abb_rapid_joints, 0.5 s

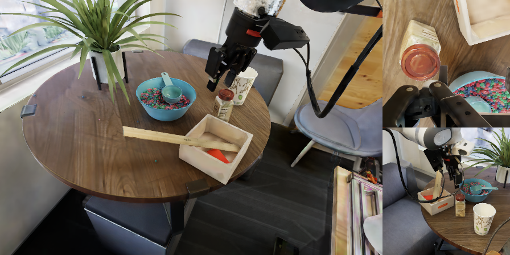R joints -25 -5 32 -119 6 126 21, 572 88 147, 18 8 -98, 30 95 13, 59. Camera 423 523 399, 33 -67 -66, -85 -51 10
MoveAbsJ [-25.1,-4.8,32.2,-119.3,6.0,125.9,21.1], vmax, fine, tool0;
g_MoveTo 59.2;

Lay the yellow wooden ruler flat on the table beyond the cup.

MoveAbsJ [-19.2,-13.4,29.1,-132.5,19.3,141.7,-8.1], vmax, fine, tool0;
g_MoveTo 49.7;
